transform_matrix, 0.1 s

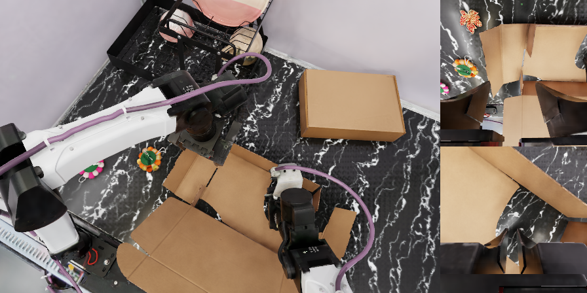R 313 -92 20, 57 35 -75, 55 -83 3, 15. L 322 123 125, 17 0 -99, 2 -100 1, 83. Camera 146 -20 750, 31 17 -94, 45 -89 -1
right matrix: 0.610 0.555 0.565 0.313 0.431 -0.832 0.351 -0.092 0.665 0.029 -0.746 0.020; gripper: 0.015
left matrix: 0.985 0.016 0.172 0.322 0.017 -1.000 -0.004 0.123 0.172 0.007 -0.985 0.125; gripper: 0.083

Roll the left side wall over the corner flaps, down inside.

right matrix: 0.610 0.598 0.520 0.304 0.457 -0.802 0.385 -0.085 0.647 0.003 -0.762 0.017; gripper: 0.016
left matrix: 0.988 -0.019 0.152 0.310 -0.020 -1.000 0.001 0.154 0.152 -0.004 -0.988 0.114; gripper: 0.084
